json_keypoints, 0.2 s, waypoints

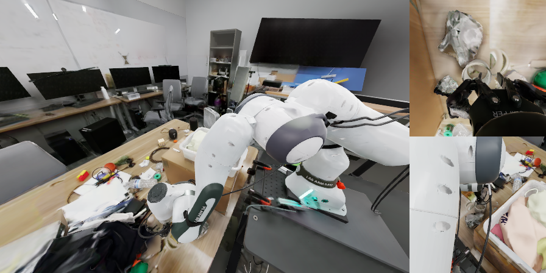R 502 393 67, -2 -3 -100, 0 100 -3, 42. Camera 272 515 789, 39 -72 -58, -87 -49 2
{"arm": {"points": [503.6, 396.4, 186.7, 501.7, 361.9, 67.7, 501.6, 423.5, 65.8]}}

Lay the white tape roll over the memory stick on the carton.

{"arm": {"points": [510.8, 398.0, 162.8, 510.3, 366.6, 42.9, 510.5, 428.5, 42.7]}}
